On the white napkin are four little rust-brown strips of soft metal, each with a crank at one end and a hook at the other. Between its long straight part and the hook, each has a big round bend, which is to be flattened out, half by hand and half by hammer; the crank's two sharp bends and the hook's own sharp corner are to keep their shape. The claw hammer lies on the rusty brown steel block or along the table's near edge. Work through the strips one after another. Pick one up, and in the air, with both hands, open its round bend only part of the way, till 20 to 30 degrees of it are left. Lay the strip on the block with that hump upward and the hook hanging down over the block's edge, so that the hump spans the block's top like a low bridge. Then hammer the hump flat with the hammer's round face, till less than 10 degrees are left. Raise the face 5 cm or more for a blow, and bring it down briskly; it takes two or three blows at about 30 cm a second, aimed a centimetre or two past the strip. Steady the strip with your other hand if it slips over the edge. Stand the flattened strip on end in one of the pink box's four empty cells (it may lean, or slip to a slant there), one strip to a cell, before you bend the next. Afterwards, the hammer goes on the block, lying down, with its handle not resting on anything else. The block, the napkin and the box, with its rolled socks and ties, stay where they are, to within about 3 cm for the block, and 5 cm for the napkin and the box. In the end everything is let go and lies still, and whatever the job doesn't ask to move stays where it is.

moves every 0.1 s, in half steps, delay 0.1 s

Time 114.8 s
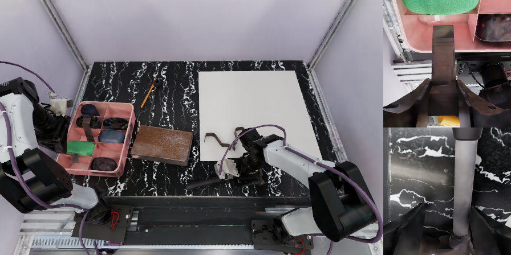C559 R546713319471595491480503598052 L392675335500600502600500494029

R499410540504502498500 L487578507480498509490
R493380585513504500500 L488562506478498508490
R485392645522506502500 L491544505479500506490
R490426677522510502500 L493536499481502505490
R499462685517510498500 L495524493485502503490
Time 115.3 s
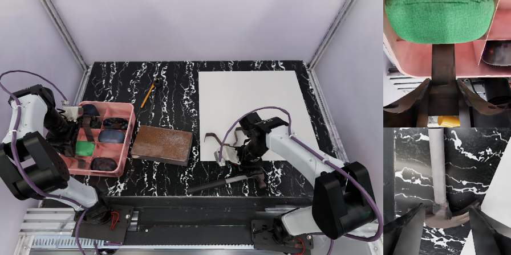C559 R547699326473596489483507598052 L391688337499600493600500494029

R503474687515508497500 L494514488486500504490
R503472693520508498500 L494510485489500504490
R503472696523508498500 L494508485489500504490
R506478680524508499500 L494508485489502504490
R506480664526506500500 L494508485489502504490
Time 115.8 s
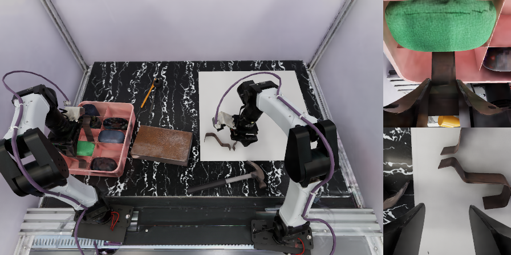C559 R548697356477597489492509599052 L391690338499600492600501494029

R504480616523502500500 L496508486490502502490
R501478581522500502500 L499506489492502501490
R500478554520498504500 L501502493
R498478550522498505500 L501498496
R496478556525498505500 L503498497
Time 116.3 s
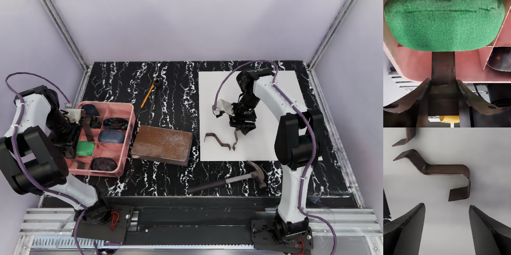C559 R549697366479597489494510599052 L390691337497599488600502493029

R496480559525498505500 L503498497
R496480556525498505500 L503498497
R498486547520500504500
R499496530513500503500
R497498516507500501500
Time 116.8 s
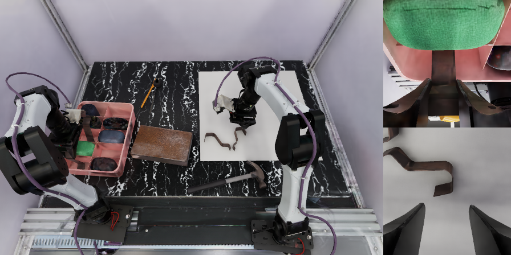C559 R549695371477597497494502600052 L391691336497599487600502493029

R497500507
R497500503
hold
hold
hold
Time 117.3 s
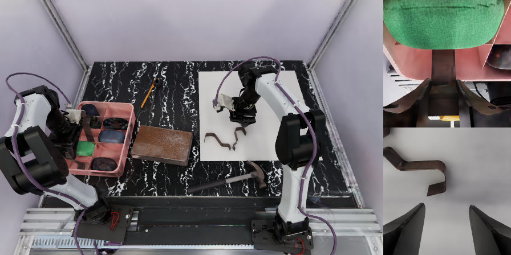C559 R549695373477597499493499600052 L391691336498599487600502493029

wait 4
R494530498499500502472 L499500502502500501524
R490560497499500502472 L499500502502500501524
R489570494499500502480 L499500502502500501522
R490582490
R489578494
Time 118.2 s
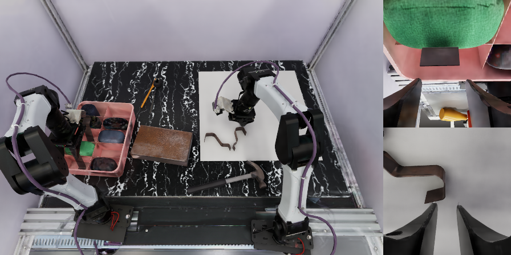C559 R549700373477597500493499600024 L391691336498599487600502493052

R488558496 L498472496510500500500
R489540494 L499450492517500498500
R491524492 L499434489523500498500
R493516489 L500440490521500499500
R494518485494500501500 L503450490518502497500
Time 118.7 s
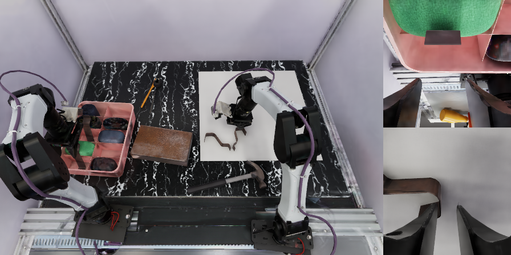C559 R548707375477597502493497600024 L390685336496600493600503494052

R495518483493502502500 L506462489513504493500
R495516483493502502500 L505464491513502493500
R497510487 L502464494515502494500
R495506493 L504466495514502496500
R495502496 L504470498514502496500
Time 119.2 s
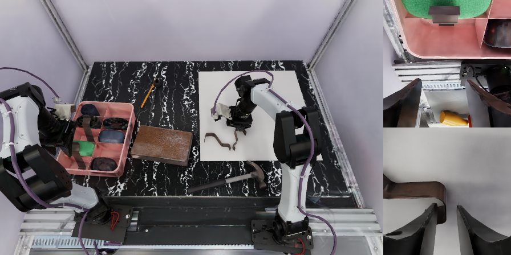C559 R548708373477597500494499600024 L390679334497600500600503494052

R494502498 L504472498511502496500
R497502497 L504474498513502497500
L504474498513502497500
L503478500511502496500
L502484501510502498500
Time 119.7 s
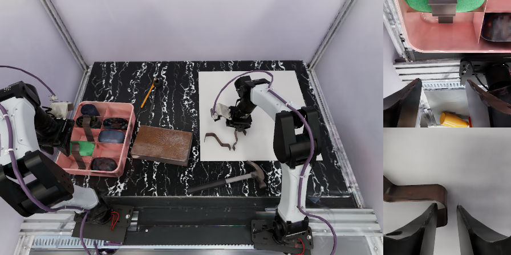C559 R547709372476597499494499600024 L391675333498600503600503493052

L500488503508502496500
L502492504507502498500
L502492504507500498500
L502492504507500498500
L500492503507500498500
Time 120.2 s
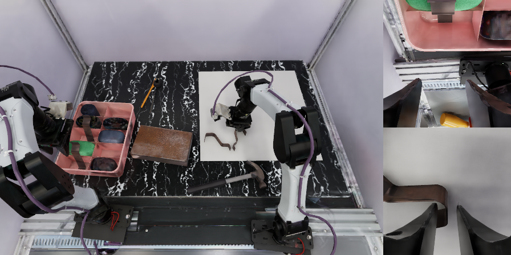C559 R547709372476597499494500600024 L391674333498600504600502493052

L500494503
L500496503
hold
hold
hold
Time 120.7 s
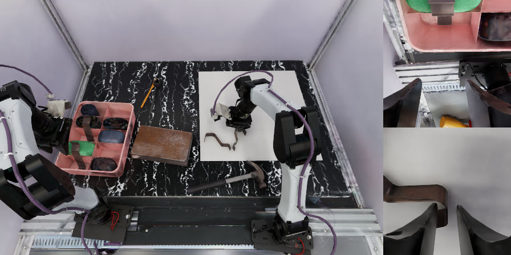C559 R547709372476597499494500600024 L391673333499600508600501493052

hold
R500500500501498498476 L528502523514492496494
R500500500501498498476 L557504547529484490494
R502498501501498498485 L601502566545480480500
L634502580554478472500
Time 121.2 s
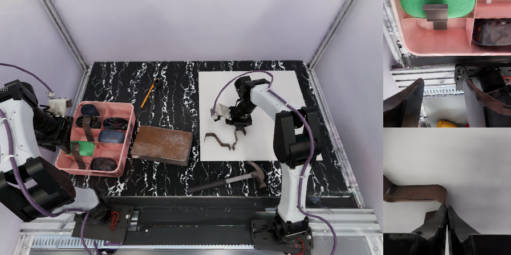C559 R547709372476597499494500600002 L395672336501599513600500494047

L649500582554480462500
L655498585552482455500
R501468496497504500498 L655494582547486445500
R500440490494508501498 L658490579541490440500
R477402500504532508498 L660482576537494435500
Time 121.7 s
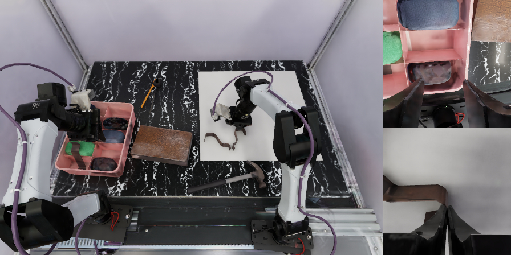C559 R547709372476597498494500600002 L423671346520589541598481495046

R456372513515556517498 L667476571533500431500
R429374515523576529498 L669470562527506429500
R408378515528588538498 L672462554522512425500
R397398509527592550498 L672456544516520423500
R395420502519592556498 L673454537512526422500
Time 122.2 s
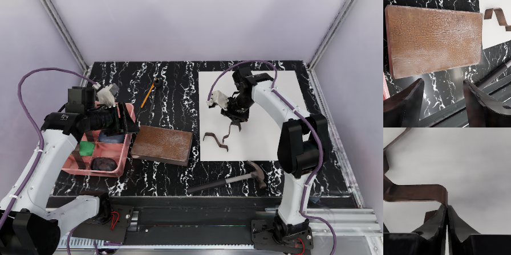C559 R539694371470595513525495597002 L453669353553569549584448484046

R397428504513588567498 L669462529504530428500
R394422510513586573498 L666470524499532435500
R394412510511578578498 L640494521497524453500
R393402508510572583498 L613516522497514472500
R408410505508556573498 L569514520500506484500
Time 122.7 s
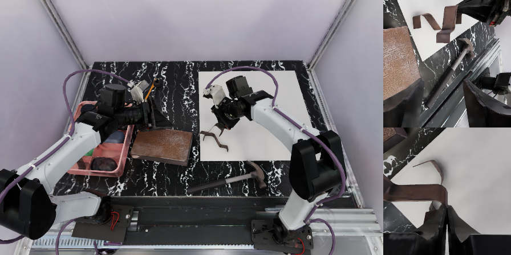C559 R524689365456583533568507573002 L483668356580549534558423475046

R426424499506542562498 L537504517503500490500
R447434508509526543498 L515494517506496492500
R465444515512516530498 L509492515508496493500
R474444523514508521498 L508496512507496495500
R480448522515504517498 L507496511507496495500
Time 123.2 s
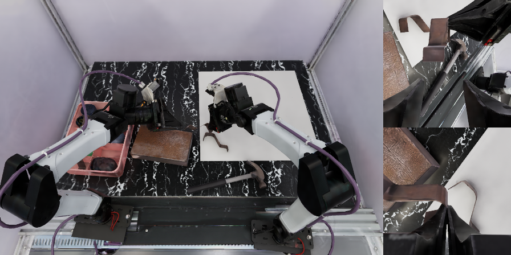C559 R515685362446573542578525556002 L489669357583546531554420474046

R483452517516502515498 L505500509504496495500
R483452517514502514498 L502502510
R486456517516502513498 L502502507
R490466512511500509498 L501502506
R494482508506500505498 L500506503
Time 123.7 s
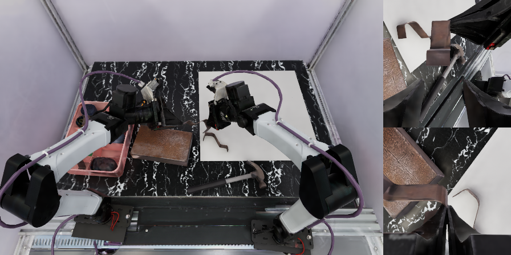C559 R513681364443568546578527556002 L490668358584543534552419473046

R497496503 L500506500
L498506499
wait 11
L517508504
L532514511499502502500
L541516516497500500500
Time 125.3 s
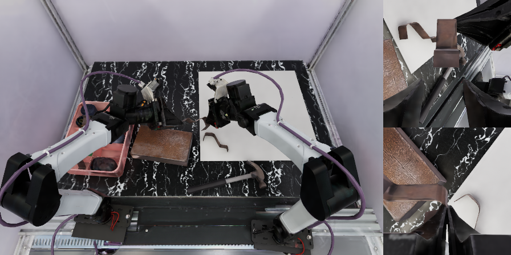C559 R513679364442566547577528557002 L490670358583544533553419474046

L533504519
L530486527507496495500
L529474531511496493500
L532474531511496493500
L532474531509496495500
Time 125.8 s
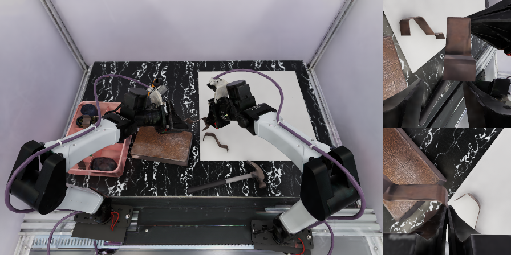C559 R513679364442566547577528557002 L495677358582549529555420478046

L529470531509496495500
L529468534511496493500
R497496500 L528468535511496493500
R494496498 L526468534512496492500
R491494495 L522466533512494492500
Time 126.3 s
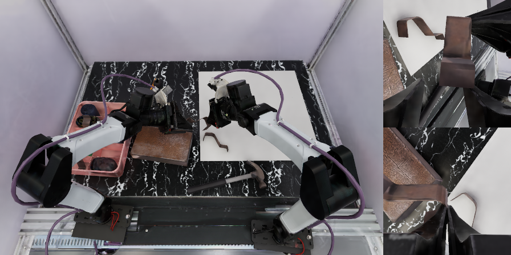C559 R514680365444567548579527555002 L498679358582550527556420479046

R489494494 L519462531515494491500
R489494494 L518462532515494491500
R491494492 L515462533515494491500
R491496492 L515462533513494493500
R491496492 L513464531513494493500
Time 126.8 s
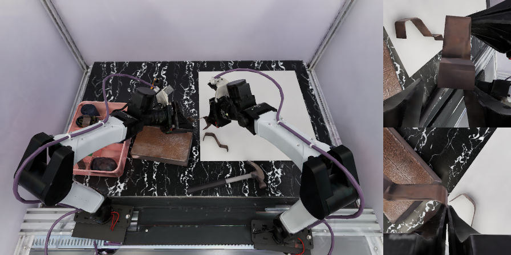C559 R514680366444567549579526555002 L499678359582550527555419479046

R491498492 L511470524512496494500
R497500495 L507480511507500495500
R514502509503506497498 L501502493
R521502515504510495498 L496514486493502502500
R520502514504510495498 L496514486493502502500
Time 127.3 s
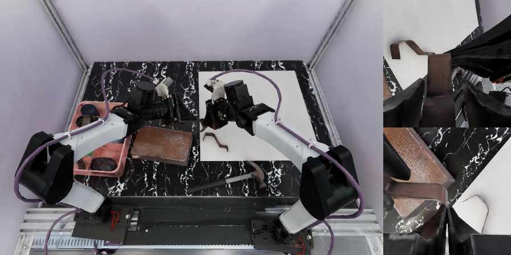C559 R510679362438566544574530560002 L501672364583544534553419474046

R518502512504508495498 L496514486493504502500
R517502511504508495498 L496514486495504503500
R514502509503506497498 L496514486495504503500
R509502505 L497514487495502503500
R504500501 L497512487
